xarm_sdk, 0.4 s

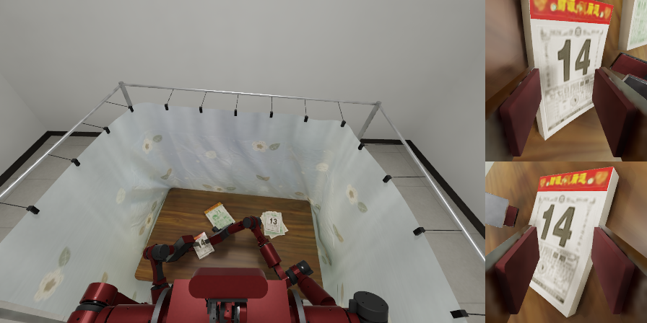R 432 142 49, -4 75 -66, 70 -45 -55, 36. L 389 225 53, 40 -51 -76, 39 -65 65, 36. Camera -66 -11 1236, 69 -2 -72, 0 -100 3
right.set_servo_cartesian([431.9, 141.9, 49.4, -140.2, -30.0, 34.3])
right.set_gripper_position(336)
left.set_servo_cartesian([389.4, 224.6, 52.6, 139.6, -3.4, 34.1])
left.set_gripper_position(330)

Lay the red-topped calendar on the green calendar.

right.set_servo_cartesian([432.1, 141.9, 41.1, -140.1, -30.0, 33.9])
right.set_gripper_position(326)
left.set_servo_cartesian([389.3, 225.0, 43.8, 139.6, -3.4, 34.0])
left.set_gripper_position(323)
